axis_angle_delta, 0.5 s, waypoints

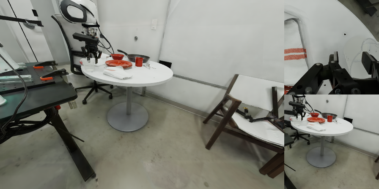R 417 18 70, -7 8 -99, -65 75 11, 46. Camera 96 -710 257, 69 50 -52, 63 -77 11

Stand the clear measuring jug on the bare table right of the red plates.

position: 0.7 -0.1 -0.3; rotation: 0.40 0.87 0.27 0.5; gripper: 0.0
